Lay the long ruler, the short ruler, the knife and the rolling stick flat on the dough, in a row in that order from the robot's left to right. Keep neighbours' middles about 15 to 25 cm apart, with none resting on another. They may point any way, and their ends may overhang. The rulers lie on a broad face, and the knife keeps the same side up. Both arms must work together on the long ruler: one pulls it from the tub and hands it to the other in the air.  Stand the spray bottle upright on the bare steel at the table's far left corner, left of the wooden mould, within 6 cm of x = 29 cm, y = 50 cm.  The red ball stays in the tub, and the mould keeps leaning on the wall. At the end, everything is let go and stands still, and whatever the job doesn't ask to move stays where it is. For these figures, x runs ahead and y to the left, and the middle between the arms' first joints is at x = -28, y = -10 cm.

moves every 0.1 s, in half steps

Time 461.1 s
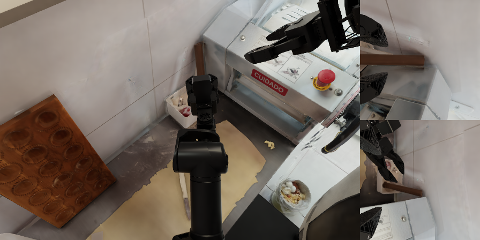C557 R549600372450571550570500571092e661557372 L523649396501520598599484502048e527654250

L507510532
L507502512
L502498503
L504498502
L504498502
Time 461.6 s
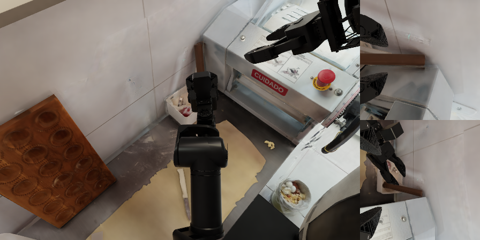C557 R549600372450571550570500571092e661557372 L523650399501520598599484502048e527653253

hold
hold
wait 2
L499506523
L499510546
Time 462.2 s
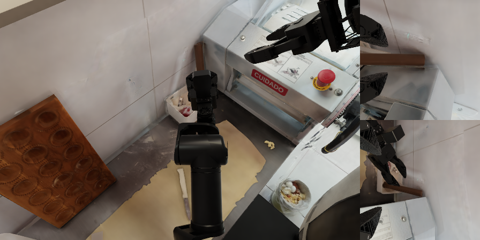C557 R549600372450571550570500571092e661557372 L523650402501520598599484502048e527652255

L501512559
L500512560e486462548
L500512554e479460543
L496514548
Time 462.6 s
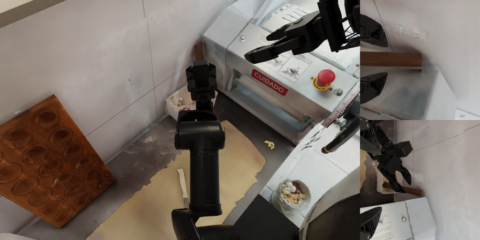C557 R549600372450571550570500571092e661557372 L523652413501520598599484502048e526646264

L499510526
L503502508
L500500500500500500460
L500500500500500500460
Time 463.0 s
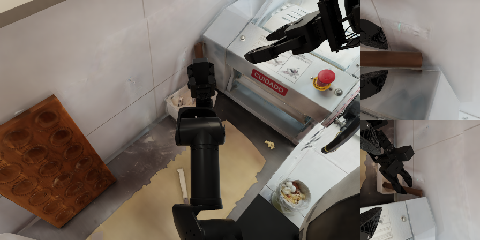C557 R549600372450571550570500571092e661557372 L523653416501521598599484502032e526644266

L500500500500500500461
L500500500500500500475
L500500500500500500475
L500500500500500500475
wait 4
L502472493507500502490
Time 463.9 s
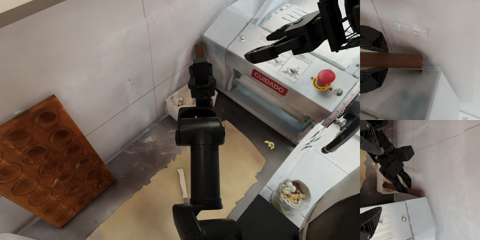C557 R549600372450571550570500571092e661557372 L523652415501520598599484502025e526645266

L505446486515500506490
L505418484522500509490
L506410481523500511490e469494475
L513414463510498510490e453484470
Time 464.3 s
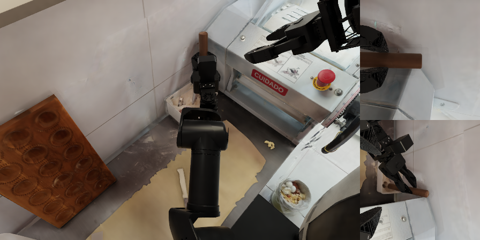C557 R549600372450571550570500571092e661557372 L524637412500508600599490501025e522645262

L517424445497496512490
L527452425473496510490
L525488409452492508490
L519508409448492506490
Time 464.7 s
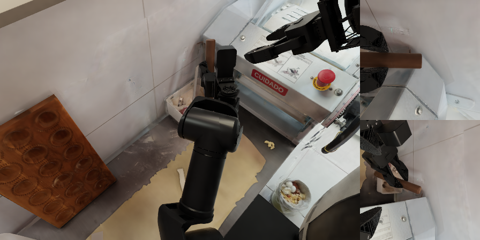C557 R549600372450571550570500571092e661557372 L529635395493535593600498508025e516640261

L521528415447494502490e495462541
L519566421448496496490e497470532
L508592427448494496490
L511612427447494492490
